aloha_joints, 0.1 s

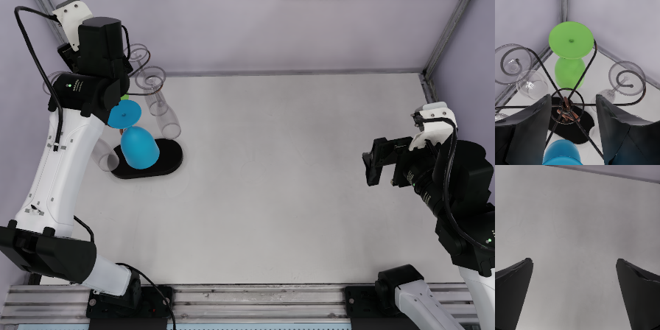R joints 14 37 64 -46 2 0, 214 -259 341, 93 19 -32, 20 -98 1, 90. L joints -12 85 101 -43 -41 -24, 398 323 397, 79 50 -35, 56 -82 10, 46. Camera -184 2 958, 51 2 -86, 0 -100 -3
[-0.218, 1.488, 1.771, -0.759, -0.714, -0.422, 0.51, 0.249, 0.652, 1.112, -0.800, 0.043, 0.005, 1.00]

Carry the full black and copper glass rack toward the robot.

[-0.216, 1.494, 1.785, -0.785, -0.737, -0.439, 0.50, 0.249, 0.652, 1.112, -0.800, 0.043, 0.005, 1.00]
